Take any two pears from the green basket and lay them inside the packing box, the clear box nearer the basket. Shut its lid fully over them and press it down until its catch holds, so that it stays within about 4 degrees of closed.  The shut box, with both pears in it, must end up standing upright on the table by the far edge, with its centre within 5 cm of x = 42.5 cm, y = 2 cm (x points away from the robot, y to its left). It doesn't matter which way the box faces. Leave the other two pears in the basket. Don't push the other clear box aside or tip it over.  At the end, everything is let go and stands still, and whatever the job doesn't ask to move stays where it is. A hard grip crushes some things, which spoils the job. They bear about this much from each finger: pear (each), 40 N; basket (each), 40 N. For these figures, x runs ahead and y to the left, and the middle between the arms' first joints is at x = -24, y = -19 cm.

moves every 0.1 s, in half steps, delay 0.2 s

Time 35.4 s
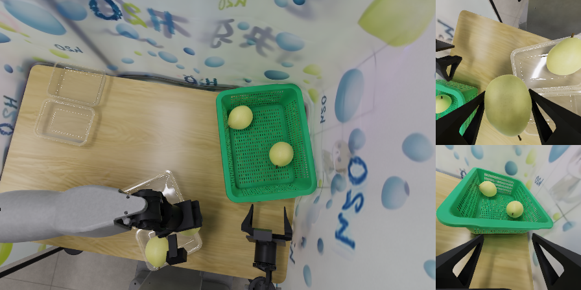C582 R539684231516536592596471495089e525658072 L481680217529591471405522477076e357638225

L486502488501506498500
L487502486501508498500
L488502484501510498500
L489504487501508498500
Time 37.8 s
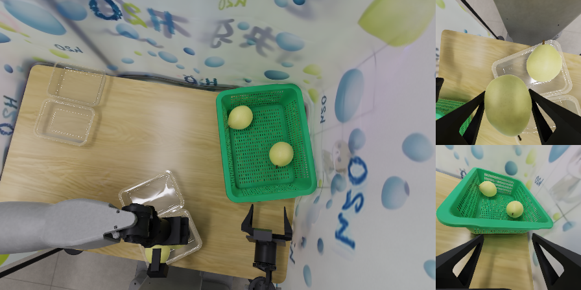C582 R539684231516536592596471495089e525658072 L473686210526592469403524489076e351638220

L504544493
L505526496
L503522499
L501520498
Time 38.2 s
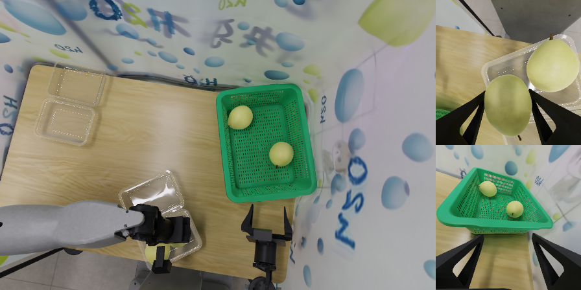C582 R539684231516536592596471495089e525658072 L473696208524591468403522489076e351641217

L501522498
L501522498
L501520498
L501518498
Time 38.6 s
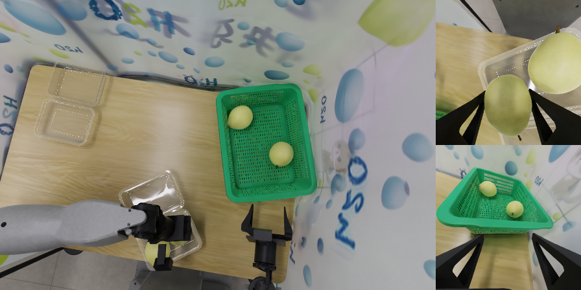C582 R539684231516536592596471495089e525658072 L473699209524592468403522489076e351642217

L501518498
L501514498
L501508498500502500516
L501504498500502500516
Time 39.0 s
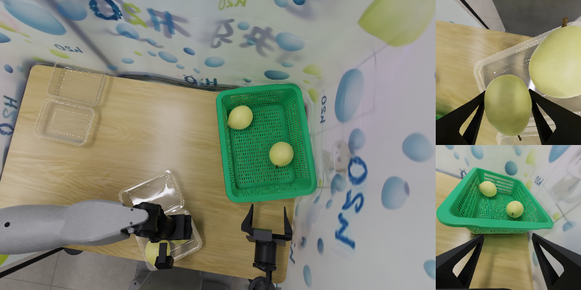C582 R539684231516536592596471495089e525658072 L473702209524592468403522489076e352642216

L501504498499500502511
L498506499
L498504499
hold
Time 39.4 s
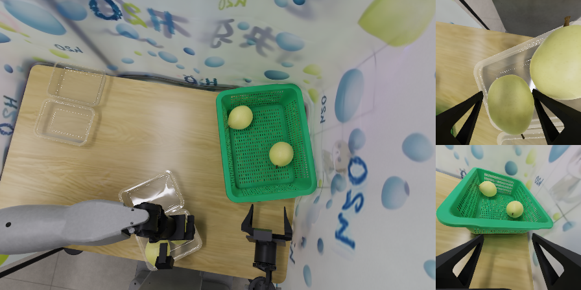C582 R539684231516536592596471495089e525658072 L473702208525591468403523490090e352643216

hold
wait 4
L492476509
L487448520
L472426537497492505500
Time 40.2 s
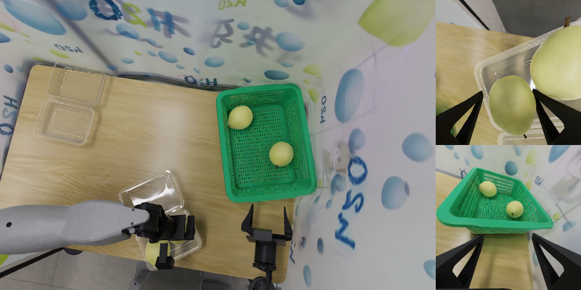C582 R539684231516536592596471495089e525658072 L473701208524591467403522489090e351641217

L464416556496484507500
L461444561489476512500
L463472553484472516500
L468490549481468517500
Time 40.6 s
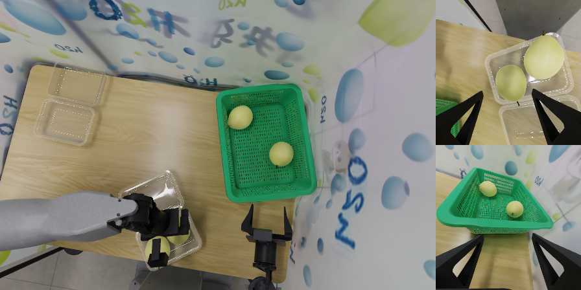C582 R539684231516536592596471495089e525658072 L469686216524590465404518480090e349637219

L469496547481468517500
L468498549481468517500
L466498552482466520500
L466498552480466519500
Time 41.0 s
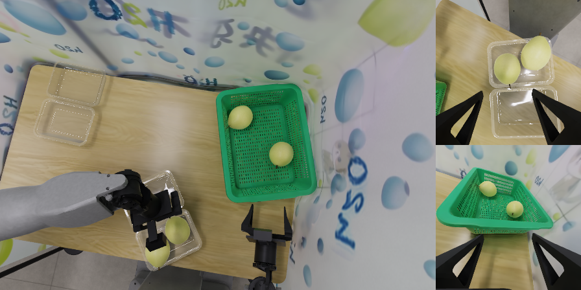C582 R539684231516536592596471495089e525658072 L464684224522587457409502458090e347634220

L466498557481468517500
L462502564483468518500
L459506564483466518500
L459510564485470515500e488472509
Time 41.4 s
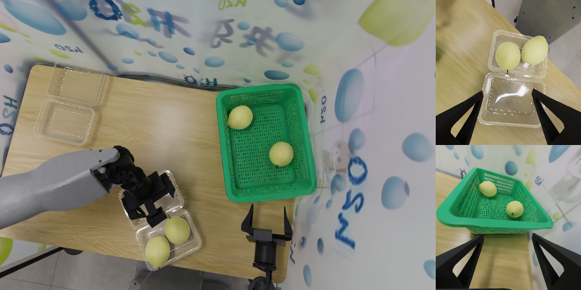C582 R539684231516536592596471495089e525658072 L458684234522584450421485441090e346631221

L461512556487476511500e489472512
L466508552491482511500
L475504545493486508500
L479506529494488506500
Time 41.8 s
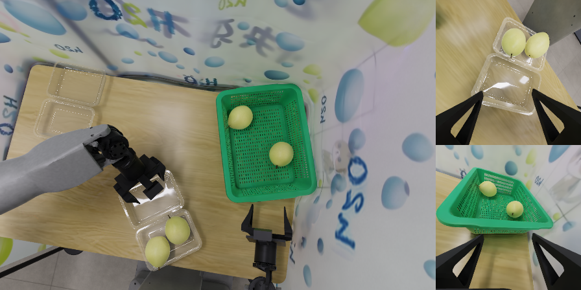C582 R539684231516536592596471495089e525658072 L452686244524581446434473430090e345628222

L485506523495490504500
L487504520495492504500e496478511
L485504519495494504500e495474513
L487498523500494504500
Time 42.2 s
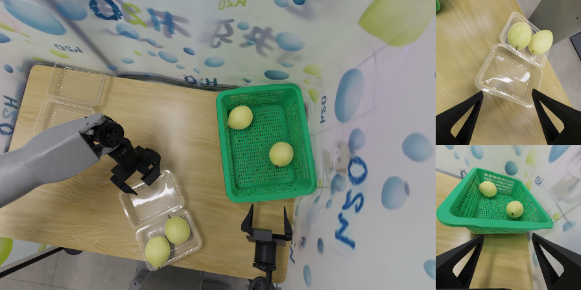C582 R539684231516536592596471495089e525658072 L449687248524579444439467428090e344627223

L488494525501494503500
L487500518499494502500
L488502516497494501500
L490502510e494484506
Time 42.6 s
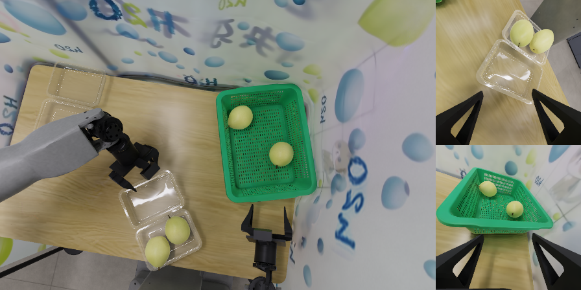C582 R539684231516536592596471495089e525658072 L448688251524579444442465426090e344625225

L493500505e494484506
L494498506
L495494509
L494498503
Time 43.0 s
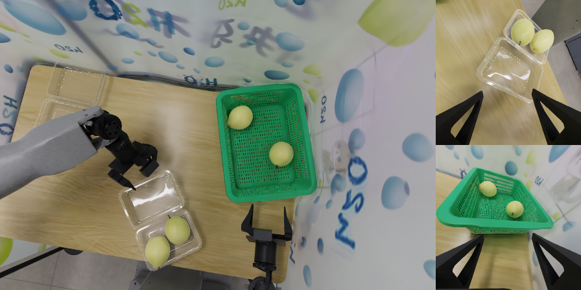C582 R539684231516536592596471495089e525658072 L447688251525578443443464426090e344623226

L494500503
L496500503
hold
hold
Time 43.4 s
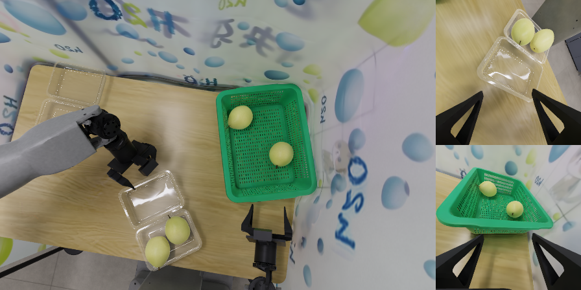C582 R539684231516536592596471495089e525658072 L447688252525578443444464426090e344623225

hold
L501522494497500498500
L500544488490498497500
L501560482487498495500
L502568471484498496500
L513550464489500496500
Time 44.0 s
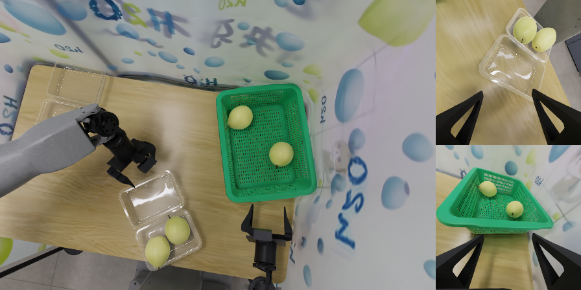C582 R539684231516536592596471495089e525658072 L445693253528576441444463426090e344625224

L518532464494500499500
L514498471
L513472477e493484505
L512444479504500497500e481470505
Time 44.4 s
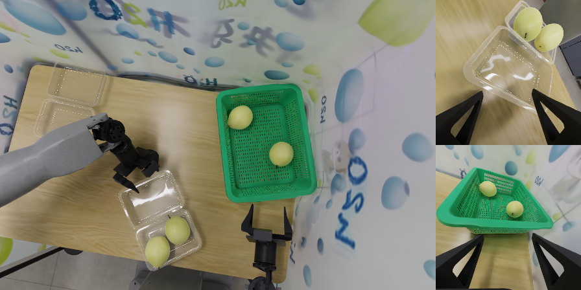C582 R539684231516536592596471495089e525658072 L447701246529572437444459428090e345628223

L510424483505500498500
L510414466507500499500
L517414454507500499500
L523420439508502498500
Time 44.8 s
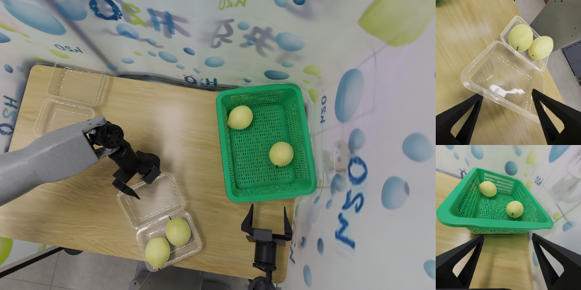C582 R539684231516536592596471495089e525658072 L450688243530574440445463426090e342624223

L527426432508502498500
L531438424508500498500
L532446415507502499500
L531462416507502499500
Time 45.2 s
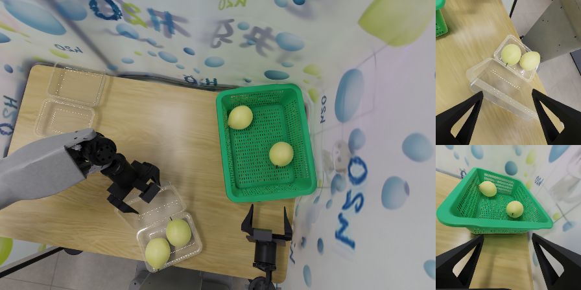C582 R539684231516536592596471495089e525658072 L456673233532578447445470422090e338620222

L529474420505502498500
L524486433
L523496430502502501500
L527504423503500502500
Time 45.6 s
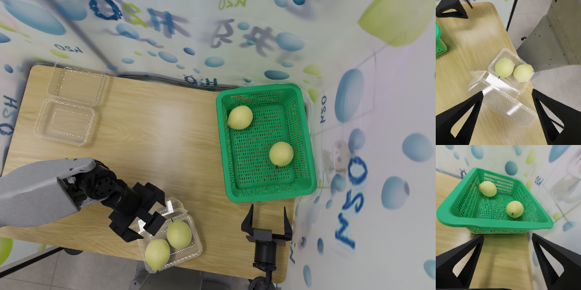C582 R539684231516536592596471495089e525658072 L461666220533581451444475421090e338620222

L522508437
L516500447503506499500
L511492465507508499500
L498484508513514498500
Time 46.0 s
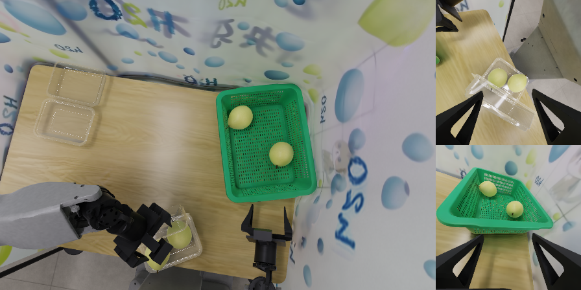C582 R539684231516536592596471495089e525658072 L466664208533581451443476421090e340622222

L484480541510520499500
L487480552508514498500
L487494564511510497500
L479506562508514498500
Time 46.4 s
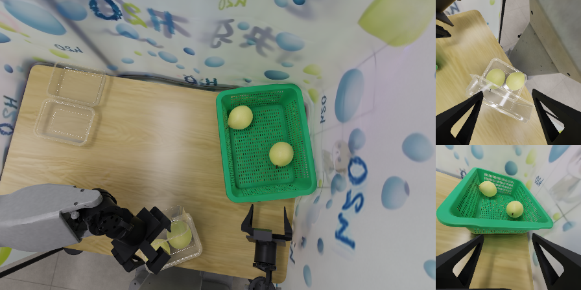C582 R539684231516536592596471495089e525658072 L464661213529584454435482426090e340619224

L478510559507514499500
L485532547510512499500
L490556531508514498500
L492554514503510499500
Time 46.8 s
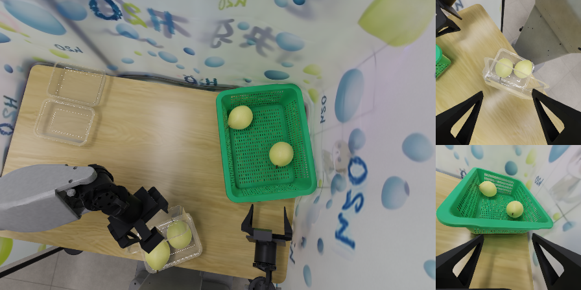C582 R539684231516536592596471495089e525658072 L461663224527586456428488432090e340616226

L509544480502508501500
L523536451505512498500
L524520454504510497500
L525514443501512498500
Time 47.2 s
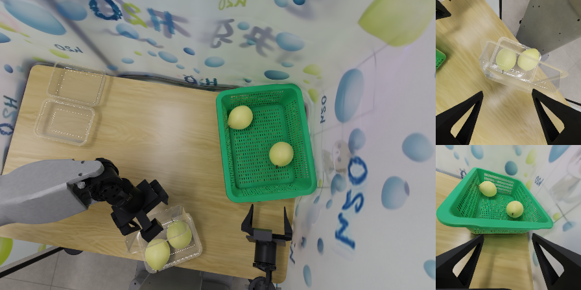C582 R539684231516536592596471495089e525658072 L461673224524588458424491436090e341618226

L529512440505512498500
L526508450505510498500
L530512443504514497500
L530524443506514497500
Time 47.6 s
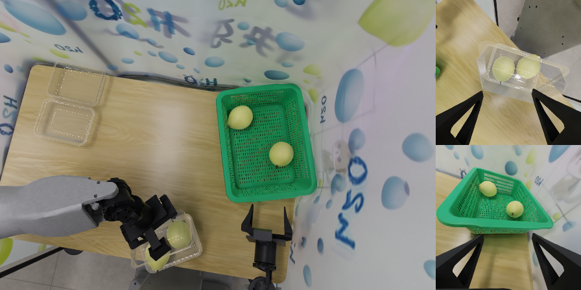C582 R539684231516536592596471495089e525658072 L465675213522588458419492442090e345622227

L523522451504510497500e526534499
L523524446502514497500e527538497
L521534454505514498500
L517528461505512498500
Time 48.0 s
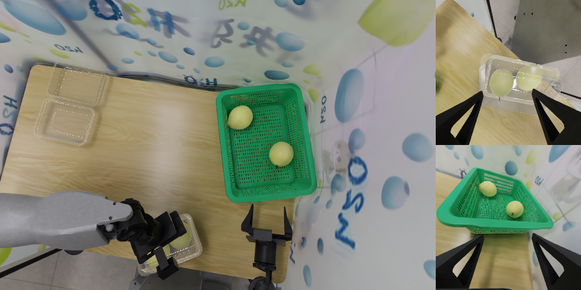C582 R539684231516536592596471495089e525658072 L469680206520589460415496447090e350627228

L517524466502510497500
L512526475504508497500
L512524479503508499500e514530487
L509522480501508498500e513532485
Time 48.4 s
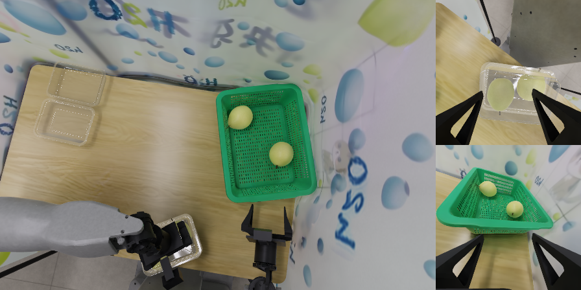C582 R539684231516536592596471495089e525658072 L471685200518591462412498453090e353631228

L509524480
L506526485
L504524489502502501500
L501520494
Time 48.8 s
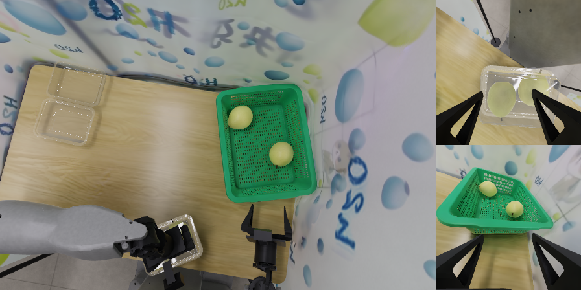C582 R539684231516536592596471495089e525658072 L473687198518591462410500456090e354634226

L502520497e503522483
L500524496e501524478
L498524495
L498522495
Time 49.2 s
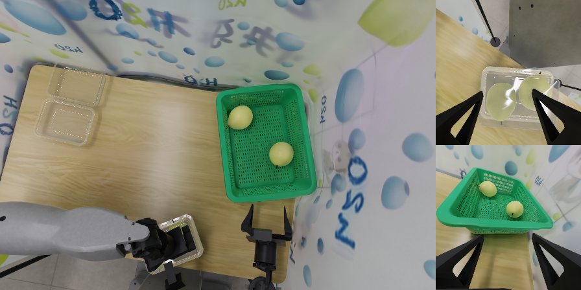C582 R539684231516536592596471495089e525658072 L473689198518591462409500458090e355636225

L499522497
L497522496
L497522496
L499522497
L499522497
L498522495
L494522510
L489524524
L484524537
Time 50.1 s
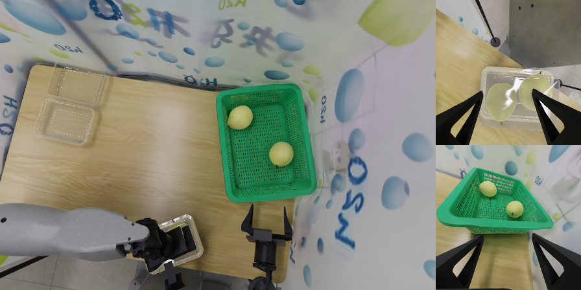C582 R539684231516536592596471495089e525658072 L473689197518591462409500458090e355637224

L481524551
L476524567505498503500
L470526577506498506500
L469526584508498507500
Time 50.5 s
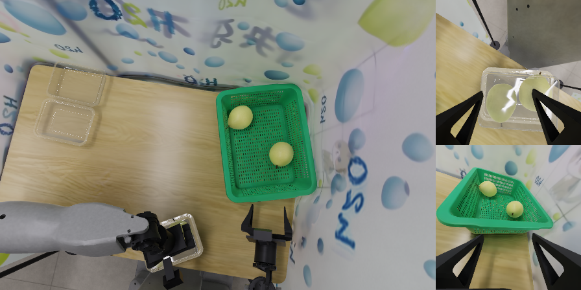C582 R539684231516536592596471495089e525658072 L472689200519589457408501461090e354636224

L470526582509498505500
L469526579509498505500e485490494
L469524576509498505500e485492494
L471526573506498506500
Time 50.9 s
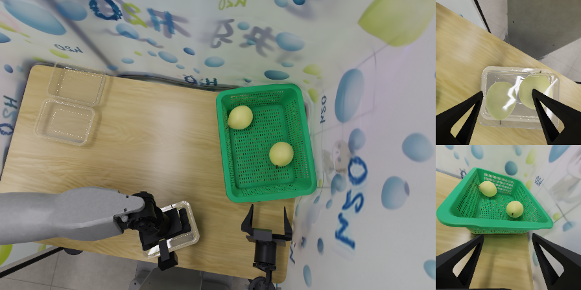C582 R539684231516536592596471495089e525658072 L469689212517589458407501463090e352632225

L471526568506498506500
L470524575507498504500
L466524577509498505500
L472510558508498507500
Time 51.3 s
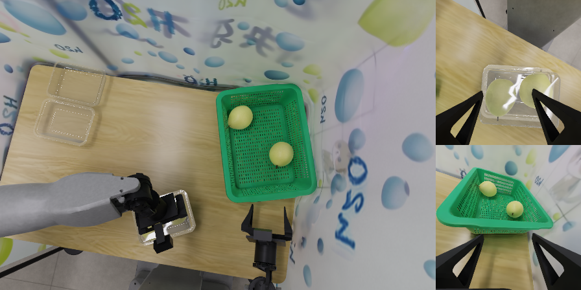C582 R539684231516536592596471495089e525658072 L466689222517589458407501464090e350631226

L480496535506498506500
L488484500510500506500
L497472477515502506500
L500480452525504509500
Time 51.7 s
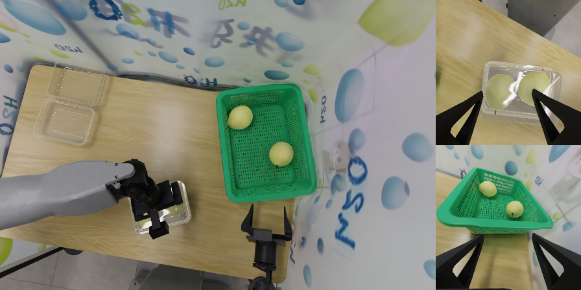C582 R539684231516536592596471495089e525658072 L463689229515591461407500463090e349628227

L505492443531506510500
L501500457519506506500
L505498462516506504500
L504500468519504506500
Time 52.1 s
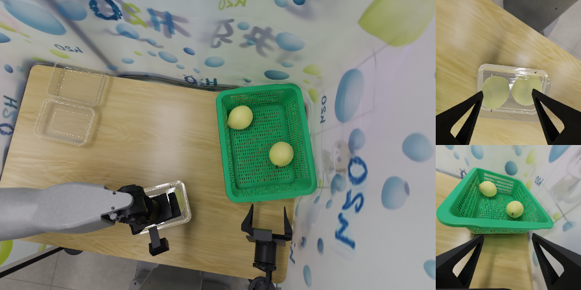C582 R539684231516536592596471495089e525658072 L461687220508597477406499466090e349627227

L504500463521504507500
L510496466512504502500
L509496480512504502500
L504498481510502503500
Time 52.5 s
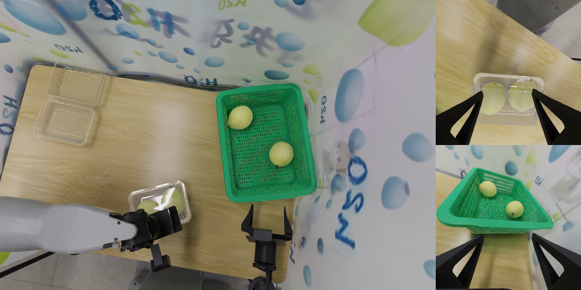C582 R539684231516536592596471495089e525658072 L462688215503599488406499467090e351629228

L506498481510502503500
L506498478510502503500
L506498481511504501500
L506498481509504500500
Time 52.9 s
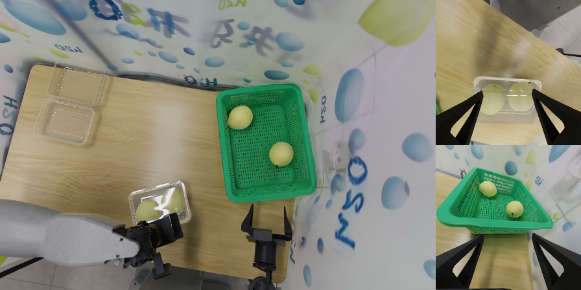C582 R539684231516536592596471495089e525658072 L461688213501600495406499467090e353629229

L503498486506502501500
L503498490
L505496496
L504498497
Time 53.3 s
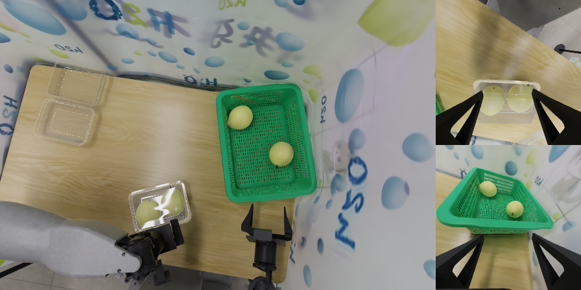C582 R539684231516536592596471495089e525658072 L462688210499600500405499469090e356630231

L502498497
L502500497
hold
hold
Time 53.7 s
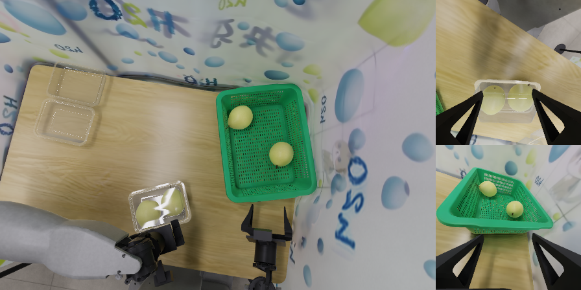C582 R539684231516536592596471495089e525658072 L462687210499600500405500469090e356630231

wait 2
L498524492500508500500
L496546482500514500500
L497564485500512500500
L498572492499506502500e493550455
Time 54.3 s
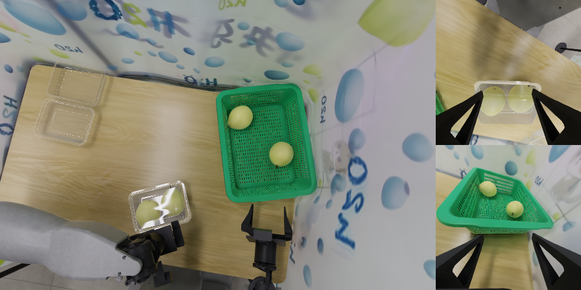C582 R539684231516536592596471495089e525658072 L462691208500600501404500474090e356632230

L494554515e487544454
L491538525e481530460
L481524547
L475510569499500502500
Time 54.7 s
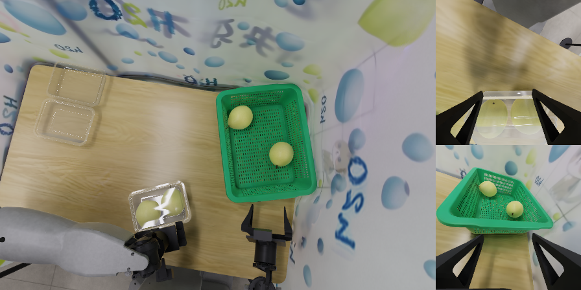C582 R539684231516536592596471495089e525658072 L462701209500600500403500477090e355636225

L480504564
L479504571e480490491
L479504571500500500500e480490491
L478506563
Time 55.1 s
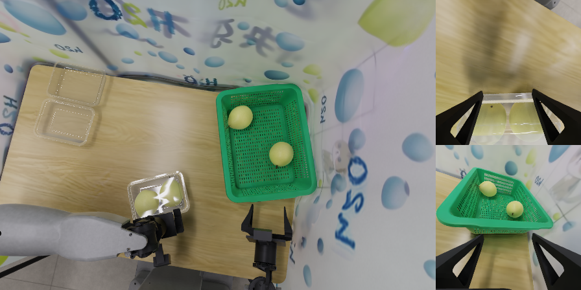C582 R539684231516536592596471495089e525658072 L460701219500600500402500479090e352635224

L473508568
L476504576501500503500
L476502576
L476502580
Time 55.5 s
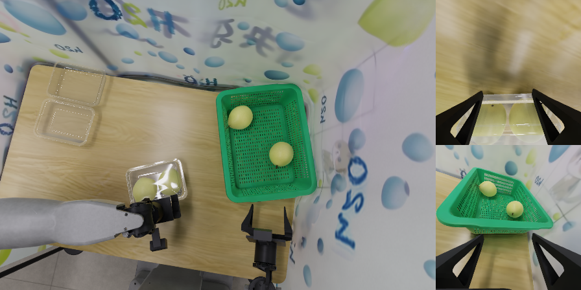C582 R539684231516536592596471495089e525658072 L457702228500600499402500480090e350633223

L478502577
L479502571
L478502577503500502500
L477500579
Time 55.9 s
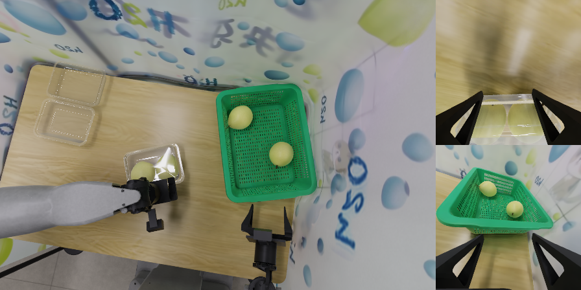C582 R539684231516536592596471495089e525658072 L454702243500600499402499480090e349630225

L480500572
L479500575
L478500577
L480500572
